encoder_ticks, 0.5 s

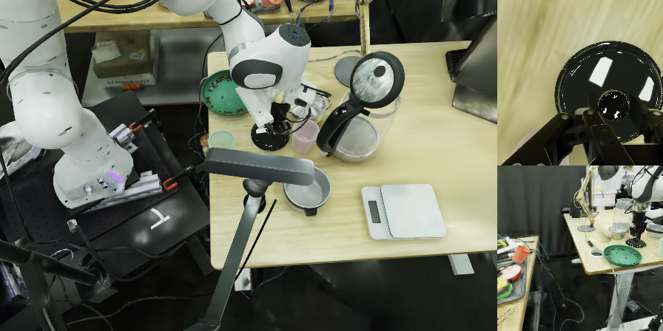R joints -9 18 -11 -134 6 147 -16, 463 -173 31, -8 1 -100, 13 99 0, 36. Camera 108 -578 836, 26 38 -89, 83 -55 1
1950,2253,1925,521,2114,3721,1867,36

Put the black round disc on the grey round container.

1955,2188,1911,484,2094,3695,1872,0
